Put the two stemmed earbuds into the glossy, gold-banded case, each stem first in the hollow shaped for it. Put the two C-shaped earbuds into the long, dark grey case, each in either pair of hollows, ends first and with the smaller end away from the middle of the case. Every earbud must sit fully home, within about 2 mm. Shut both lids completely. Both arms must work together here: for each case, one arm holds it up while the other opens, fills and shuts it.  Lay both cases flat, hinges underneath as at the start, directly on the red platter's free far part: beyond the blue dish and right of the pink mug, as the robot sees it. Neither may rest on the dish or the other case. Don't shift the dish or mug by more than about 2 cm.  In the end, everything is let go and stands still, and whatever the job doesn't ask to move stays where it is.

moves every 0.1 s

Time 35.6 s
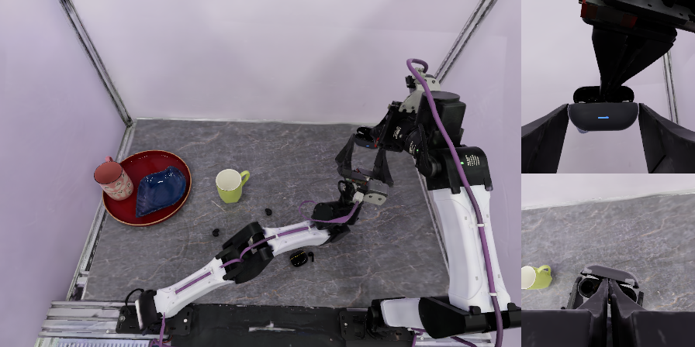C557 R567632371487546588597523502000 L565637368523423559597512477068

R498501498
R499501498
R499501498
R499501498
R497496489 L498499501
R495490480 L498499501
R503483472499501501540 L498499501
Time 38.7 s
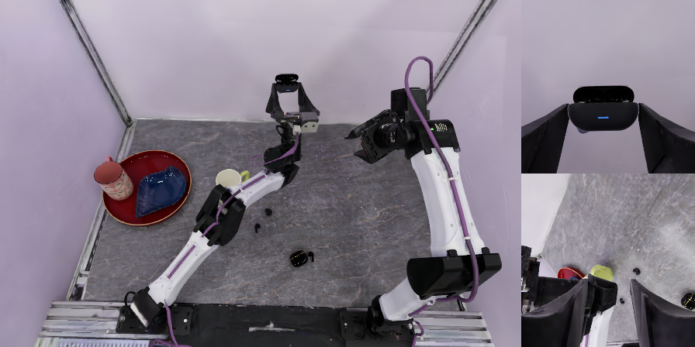C557 R562655378489577563550559436043 L518636416497423563598512518068

R473536500483505506500 L463500521499492499490
R478531499485504504500 L467500519499493499490
R480531498486505503500 L464500519499492499490
R479529496486506503500 L463500518499492499490
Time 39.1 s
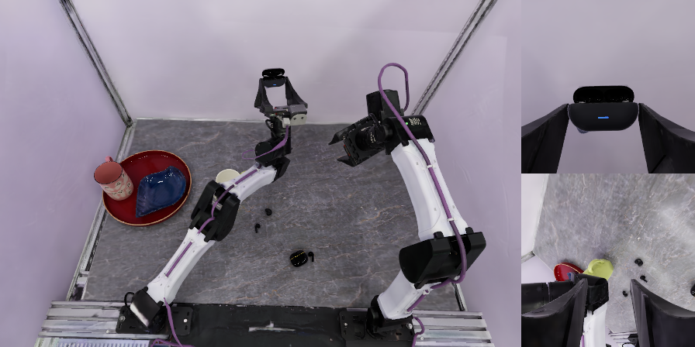C557 R553664380485584553546553429043 L509636422493423563596512525068

R474532496485506503500 L461500519499492499490
R479529495486505502500 L467500516499493499490
R480532494485505501500 L464500516499492499490
R480531492485505500500 L462500516499492499490
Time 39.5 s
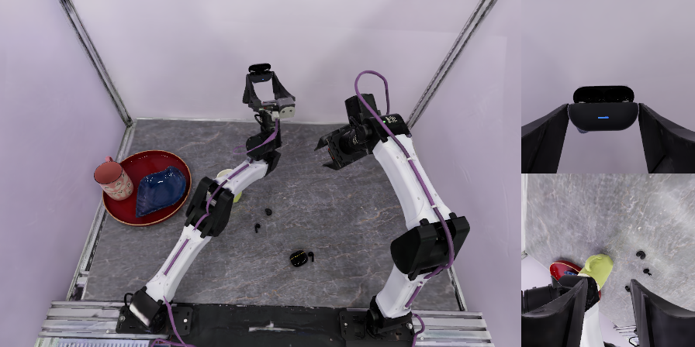C557 R545673380483588544543547422043 L499637427489423563594512531068

R476533491484505500500 L459500517499492499490
R481528491487504499500 L465500514499493499490
R481527490487505499500 L462500514499492499490
R481525489488506499500 L462500513499492499490
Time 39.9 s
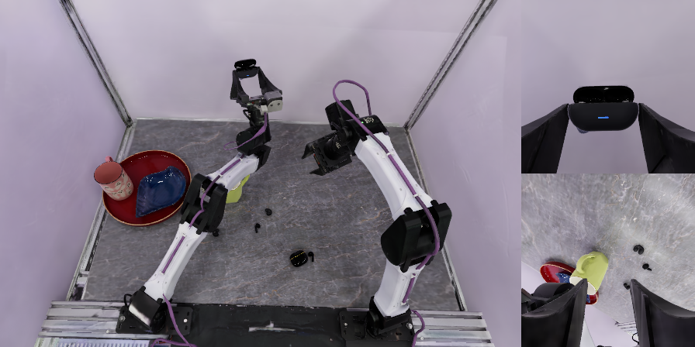C557 R537682380483592534541538417043 L490637431485423562592512537068

R477530487486506498500 L459499513500492499490
R482527488487504497500 L465499511499493499490
R483530486486504496500 L463499511500493498490
R484529485487505496500 L463499510500493498490
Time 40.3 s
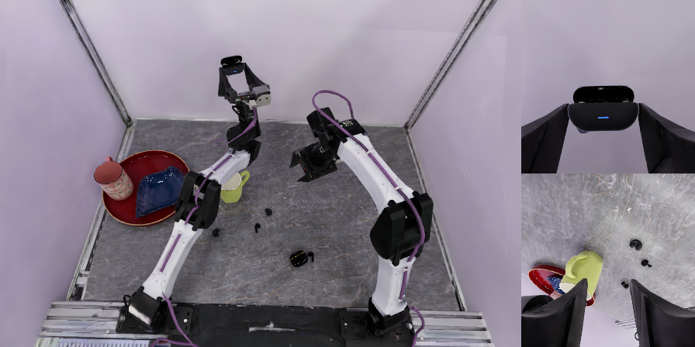C557 R528692378483595524540529413043 L480637435481423561590512543068

R480530483486506496500 L461499510500492498490
R486523485488505496500 L467499508500493498490
R485527482488505494500 L470500507499494499490
R486527481488505494500 L475503506499495499490
